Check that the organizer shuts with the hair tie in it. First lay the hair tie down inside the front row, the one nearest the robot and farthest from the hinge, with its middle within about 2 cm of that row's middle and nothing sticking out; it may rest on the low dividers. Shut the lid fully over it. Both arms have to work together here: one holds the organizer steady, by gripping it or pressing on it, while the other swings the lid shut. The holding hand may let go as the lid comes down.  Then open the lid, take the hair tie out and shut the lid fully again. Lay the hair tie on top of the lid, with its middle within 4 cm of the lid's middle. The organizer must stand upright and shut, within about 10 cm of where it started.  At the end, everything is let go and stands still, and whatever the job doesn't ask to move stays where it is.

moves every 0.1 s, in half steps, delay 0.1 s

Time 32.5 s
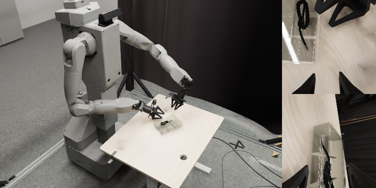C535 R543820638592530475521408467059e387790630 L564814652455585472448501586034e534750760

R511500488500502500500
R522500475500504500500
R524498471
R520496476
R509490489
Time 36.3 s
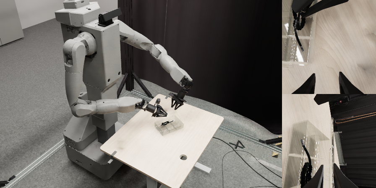C535 R549811630591531473521409465014e393790628 L564814652455585472448501586034e534750760

R508454487536500521490
R510456483535500519490
R514462481534500518490
R514464478534500518490
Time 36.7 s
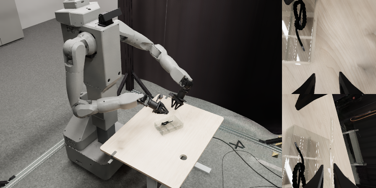C535 R551803627585550484533425443014e397790625 L564814652455585472448501586034e534750760

R516464477534500518490
R517466476534500518490e548496503
R518468473534500518490e553496507
R520472476534502518490 Le507490503
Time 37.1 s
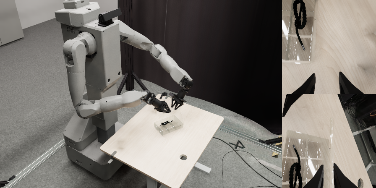C535 R553798622578562496541444428014e405789623 L564814652455585472448501586034e534750760

R522476475534500518490 Le508488502
R524478471535500519490 L503496501
R522482468532500519490e561486497 L489498474
R520486469529500517490e560486502 L469504448500502500500
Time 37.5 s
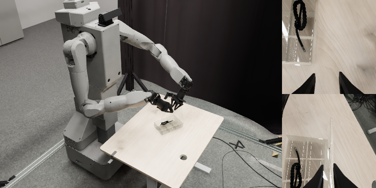C535 R557793615568572515548472417014e416787621 L563814653455585472448500585034e535750759

R518490480520502511490 L468506449
R517492486520500511490 L460504438
R516494481527500515490 L460508438498504501500
R514494478524500513490e544486501 L469508451
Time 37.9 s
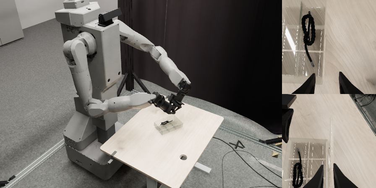C535 R559792611561575527549491413014e425784621 L557815642454585473449500586034e534752753

R515496475520500511490e544486504 L471506452
R517496483518500509490 L472508456
R514500495520498511490 L473510461
R512496489513500508490 L478506469500502500500
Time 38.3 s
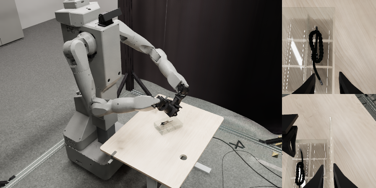C535 R562792607555575537549506413014e432782620 L552816634454584472450501587034e534755747

R507498493508500504490 L480508475
R502498496e511498516 L486510480
Re508502522 L489512484
R502500506 L488512486
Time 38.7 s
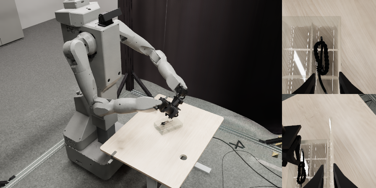C535 R563792604554575538548510413014e435780619 L550817630454584472451501587034e533756744

R502500511 L488510486502502499500
R499500506 L488510486
L488510486
L490508490
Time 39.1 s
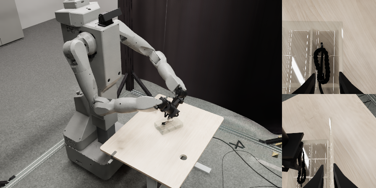C535 R563791605554575539548510413014e436780621 L548818627454584473451501587034e533757742

Re506500515 L495506496
Re506500515 L497504499
hold
L498504501
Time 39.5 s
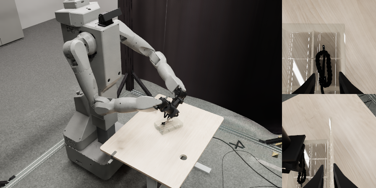C535 R563791605554575539548511413014e436780622 L547819627454584473451501587034e533757741

hold
hold
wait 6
L499510496500488500500
L502518492500474500500
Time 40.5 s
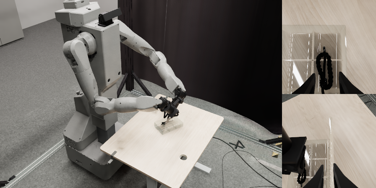C535 R563791606554574539549510413014e436780622 L548819626455585472449501586034e532758741

L496528498501478502500
L488534504501490504500
L493530500
L497530499
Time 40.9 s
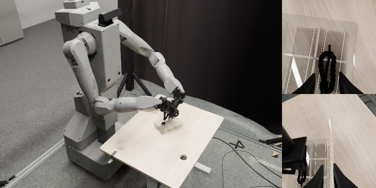C535 R563791606554575539549510413014e436780622 L548825626458585468439500580034e530759742

L496516498
L494506499
L494502499500500500466
L497502499500500500466
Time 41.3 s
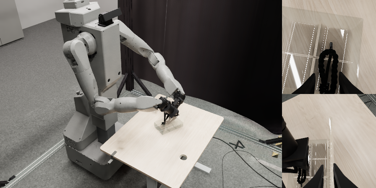C535 R563791606554575539549510413014e436780622 L548827626458585467439500579022e530760742

L496502501500500500479
L496500501500500500479
L497502499500500500479
L496482505
L497462509
L500446517
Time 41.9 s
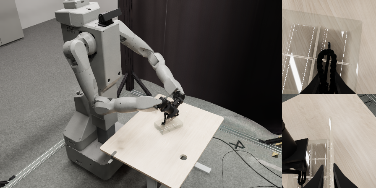C535 R563791606554575539549510413014e436780622 L547826626458585467439501579021e530760743

L513444530
L516464523
L511486512
L504496502
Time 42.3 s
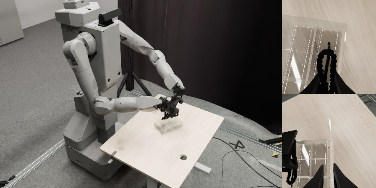C535 R563791606554575539549510413014e436780622 L548818630459585467439501579021e531757748

L496498498
hold
hold
hold
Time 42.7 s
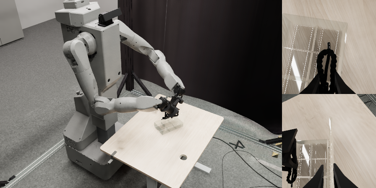C535 R563791606554575539549510413014e436780622 L548818630458585467439501579021e532757748

hold
L506484515500504500490
L509468530500508500490
R495500511488500494490 L530472547499510498490
R490500521479500488490 L557486558501508497490
R485502527478500489490 L559494554
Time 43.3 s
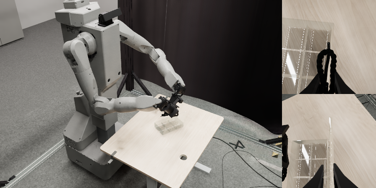C535 R562790606558575533548501412014e434782624 L551813637455584470445501583021e533754752

R481510532480498489490 L555496552502504499490
R483510529476500487490e460520540 L552498554500506500490
R485508525476500487490e463516538 L553498549499506498490
R485510527478500489490 L556496549499504498490
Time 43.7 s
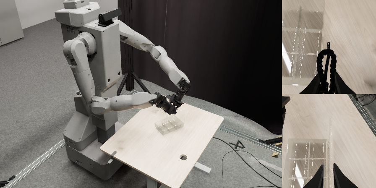C535 R560791610563574523548486413014e427785629 L559813645454584472448500585021e535751755

R484510533476498487490 L559496554500506500490
R486510529479498488490 L554496550
R483516529476498487490 L535498529
R481520532470500484490 L512498511
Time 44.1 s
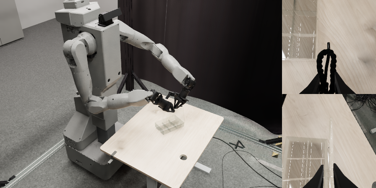C535 R558792616570571512546468417014e419788636 L569812654454584473450500587021e536748758

R479522536465500481490
R476528539468498481490e430512514
R478532532482498491514e446508503
R478534525494498499513 Le508488502
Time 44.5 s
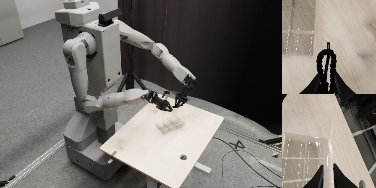C535 R554797624579562497541444428015e408790641 L570812655454585473450500587021e537747759

R479540526501500502535 Le511486502
R477548540500502500526 L504498499
R480540541501500502515 L508498502
R477554545e469502512 L503502505
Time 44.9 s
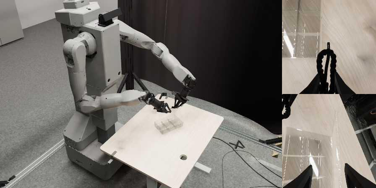C535 R550803629579561495540443428049e402791643 L569811654453584473451500587021e538746759

R481558532e472502505 L499504503
R484560526
R483560521
R485548520
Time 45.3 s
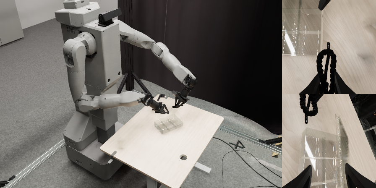C535 R548812634579561495540443428049e398791646 L570811654454584473451501587021e538746759

R491538516
R496532512e491500494 Le508488502
R497530509e493500490 Le508488502
R497520509 L504496502
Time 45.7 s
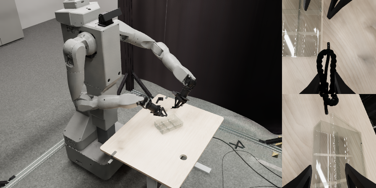C535 R546819637578562496541444428049e396791647 L568812654453584473451500587021e538745759

R497518499 L504496499
R499516498
R499518503 L497504502
R499520503 L497502502
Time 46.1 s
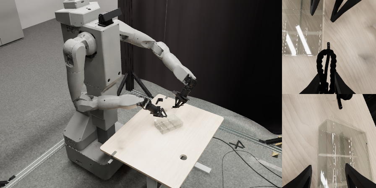C535 R546821637578562496541444428049e395791646 L570811654454584472450501587021e539744759

R499514503
R498512501e498500487
R500514500e498500487
R498514501
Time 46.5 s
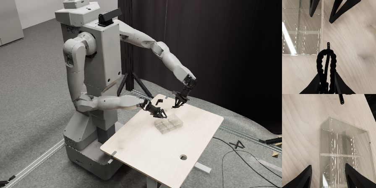C535 R546823637579561496540443428049e395791646 L570811654454584473450501587021e539744760

R497512499
R498510501
R498512501
R497510502
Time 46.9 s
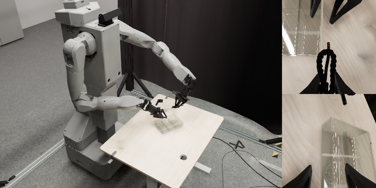C535 R547823637579561496540443428049e395791645 L570811654454584473450501587021e539744760

R496508501
R497506499
R497506499
R497504499
R497504499
R497504499
R498504501
R498504501
R497504499
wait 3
R498490501
R498478501
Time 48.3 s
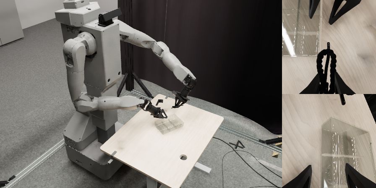C535 R547823637579561496540444428049e394791645 L570811654454584473450501587021e539744759

R478472510 L490502471500502500490
R462468522 L482502442
R469472522498498494500 L482500446
R463468521498498494500 L478498440
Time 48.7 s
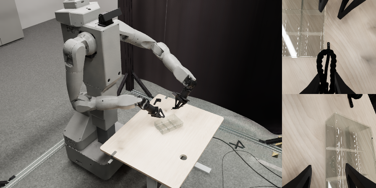C535 R539822640577564497542446427050e390791644 L567811648453584473451501587021e539745756

R480470506498498494500e471498483 L486500466e503506473
R468458503497500492500 L490502461
R471464500497500492500 L491500462502502499490
R460452498499500491500 L487502453
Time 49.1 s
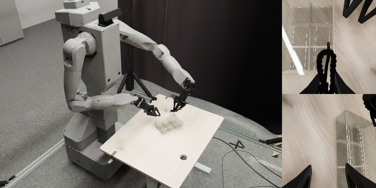C535 R532820641577564497542446427050e381790643 L566812641454585474451501587021e540747749

R446452499499500491500 L476502441
R449456496498500494500 L477502445
R474470494497500495500 L469508448
R499478498498498494500 L462510448
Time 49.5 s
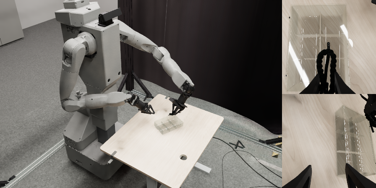C535 R521817641576565497543446427050e373789642 L561812631453584474452501588021e539749742

R512476496497498492500 L450516449500502500490
R513472498499500491500 L441518450
R513472498499500491500e505500514 L452522463
R513474498497500492500 L462522473
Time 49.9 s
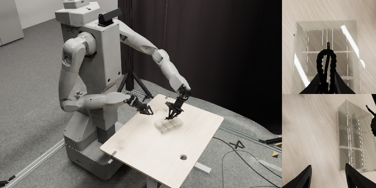C535 R521817640577564497542446428050e371788642 L552815622453585474453501588021e538752736

R511480502 L480526489
R505490504 L493528497
R503496501 L501520502
L501510502
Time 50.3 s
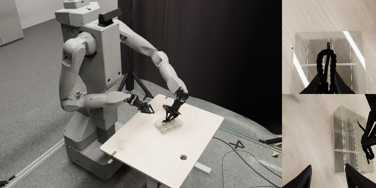C535 R523814640578563496541444428050e372789643 L549818620453584474453501588021e537753734

L502508503500500500525
L501508504500500500525
L501508504500500500522
hold
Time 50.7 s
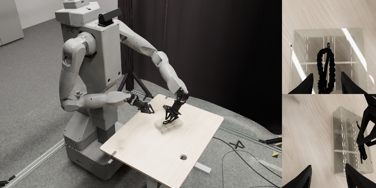C535 R523814640578562496541444428050e372789643 L550819621453585474453501588042e537754734

hold
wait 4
L504476502500500500509
L509454503500500500509
L523446516500500500508
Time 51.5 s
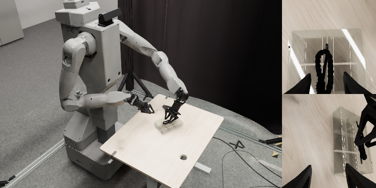C535 R523814640578562496541444428050e372789643 L549818621453584475454501589049e537753735

L540448523
L540462526
L531476524
L521482520
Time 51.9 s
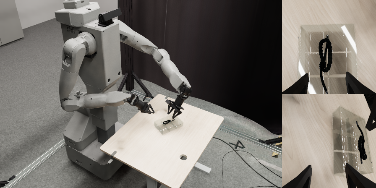C535 R523814640578562496541444428050e372789643 L557809625454585474453501588054e540749738

Re499500513 L519484516e514480513
Re499500513 L515486514e514480510
L517484510
R496502505 L517486510
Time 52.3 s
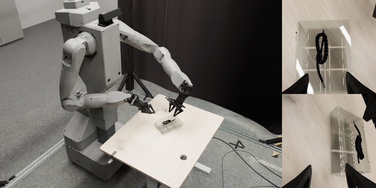C535 R524813639579562495540443428050e372789644 L558807628453585475454500589054e541747740

L514488510
L511490509
L510490510
L507492507
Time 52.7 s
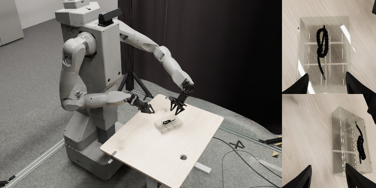C535 R523814640578562496541444428050e372789645 L560806629453585474453501588054e542746741

L505494504
L501496502
hold
hold
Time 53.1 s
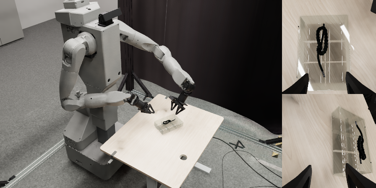C535 R523814640578562496541444428050e372789645 L561805630453585474453501588054e542745742

hold
hold
hold
hold
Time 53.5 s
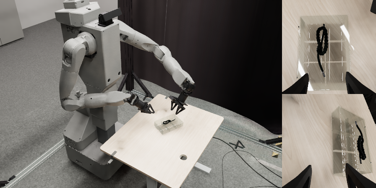C535 R523814640578562496541444428050e372789645 L561805630453584474453501588054e542745742

hold
hold
hold
hold
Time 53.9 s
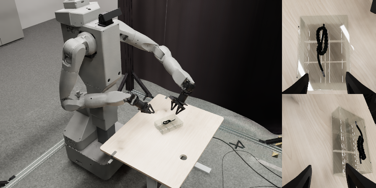C535 R523814640578562496541444428050e372789645 L561805630453584474453501588054e542745742

hold
hold
hold
hold
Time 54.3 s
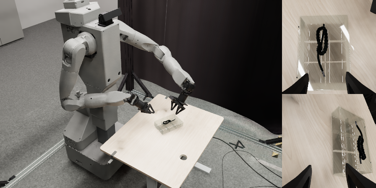C535 R523814640578562496541444428050e372789645 L561805630453584474453501588054e542745742

done
